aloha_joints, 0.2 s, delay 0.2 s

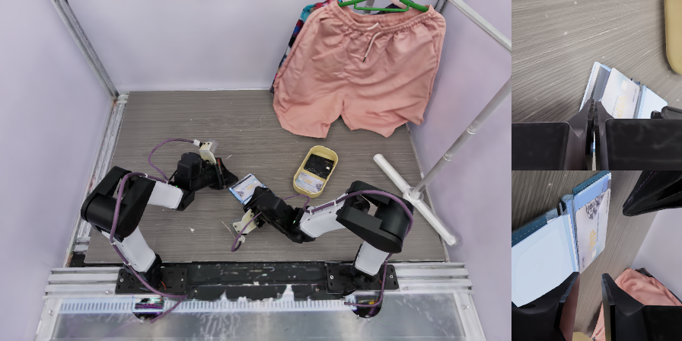R joints 60 97 30 31 17 -79, 260 -9 43, 63 54 -56, 42 36 83, 23. L joints -24 99 31 40 22 -28, 323 71 39, 58 -68 -44, -39 -71 59, 0. Camera -175 -11 949, 50 1 -87, -1 -100 -2
[-0.416, 1.728, 0.533, 0.697, 0.390, -0.495, 0.00, 1.054, 1.694, 0.529, 0.543, 0.297, -1.381, 0.26]

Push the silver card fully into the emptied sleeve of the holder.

[-0.416, 1.728, 0.533, 0.697, 0.390, -0.495, 0.00, 1.051, 1.760, 0.517, 0.651, 0.290, -1.392, 0.25]
